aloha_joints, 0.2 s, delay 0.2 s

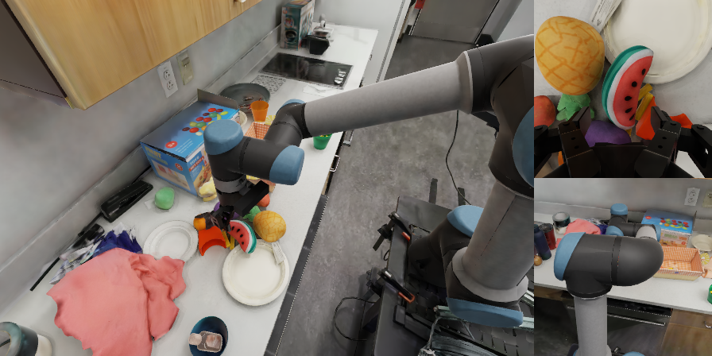R joints -177 -72 100 -117 -90 200, 565 168 96, -1 0 -100, 28 96 0, 67. Camera 342 486 685, 26 -62 -74, -92 -39 0
[-3.082, -1.262, 1.745, -2.044, -1.571, 3.489, 0.79]

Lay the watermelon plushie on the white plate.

[-3.106, -1.195, 1.663, -1.915, -1.524, 3.496, 0.79]
